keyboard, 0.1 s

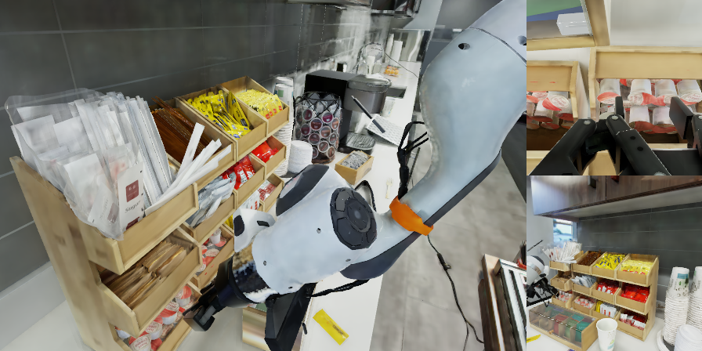R -92 450 347, -57 77 27, -42 1 -91, 48. Camera 559, 2 48 88, 100 -5 0

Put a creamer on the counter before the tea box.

-
